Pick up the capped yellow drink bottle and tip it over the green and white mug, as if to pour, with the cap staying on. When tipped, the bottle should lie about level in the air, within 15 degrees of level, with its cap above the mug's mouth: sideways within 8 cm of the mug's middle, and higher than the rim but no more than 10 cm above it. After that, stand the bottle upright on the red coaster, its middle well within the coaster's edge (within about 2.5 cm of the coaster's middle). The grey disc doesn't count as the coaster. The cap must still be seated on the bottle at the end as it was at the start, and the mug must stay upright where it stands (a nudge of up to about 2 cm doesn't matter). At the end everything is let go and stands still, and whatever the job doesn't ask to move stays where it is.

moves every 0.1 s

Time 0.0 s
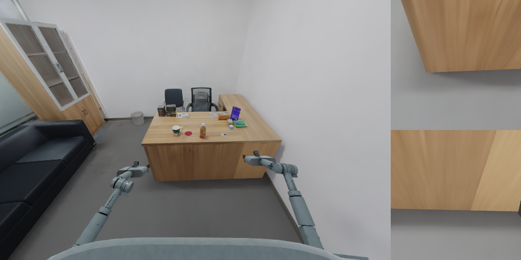C535 R600676411499560580600498502088e608651264 L400689399500561579600498501088e394654250 E500536

B505500496
R498501499 L503497502 B510500496
R498501499 L504497502 B515500495
L503498501 B518500495
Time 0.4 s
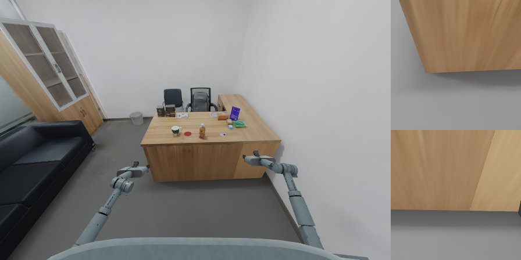C535 R600676411499560580600498502088e608651264 L400689399500561579600498501088e394654250 E500536

R498501499 L502498501 B519500495
R498501499 L502498501 B519500495
B519500494
B519500494
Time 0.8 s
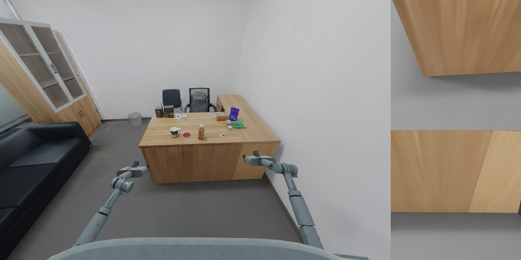C535 R600676411499560580600498502088e608651264 L400689399500561579600498501088e394654250 E500536

B520500495
B520500494
B520500494
B519499495
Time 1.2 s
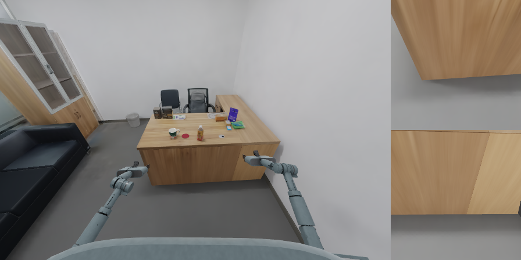C535 R600676411499560580600498502088e608651264 L400689399500561579600498501088e394654250 E500536

B519499495
B519499495
B519499494
B519499494
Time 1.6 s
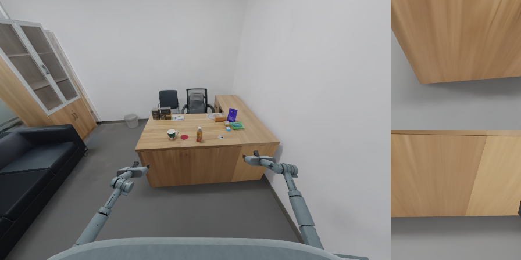C535 R600676411499560580600498502088e608651264 L400689399500561579600498501088e394654250 E500536

B519499494
B519499494
B520499495
B520499495
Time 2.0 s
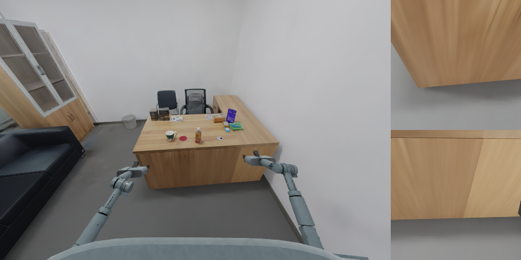C535 R600676411499560580600498502088e608651264 L400689399500561579600498501088e394654250 E500536

B520499495
B519499494
B519499494
B519499494
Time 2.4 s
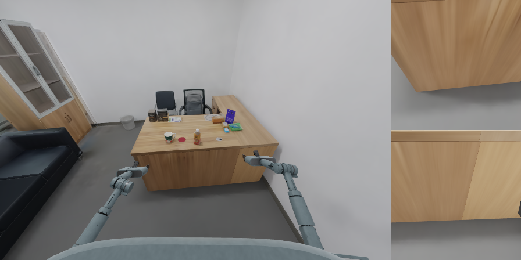C535 R600676411499560580600498502088e608651264 L400689399500561579600498501088e394654250 E500536

B519499494
B519499495
B519499495
B519499495
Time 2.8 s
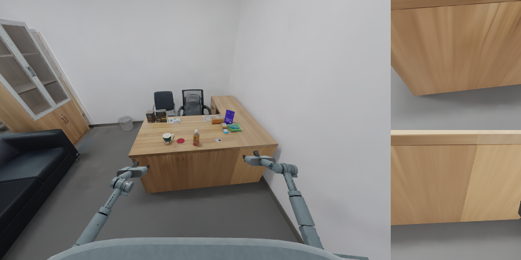C535 R600676411499560580600498502088e608651264 L400689399500561579600498501088e394654250 E500536

B520499494
B520499494
B520499494
B520499494
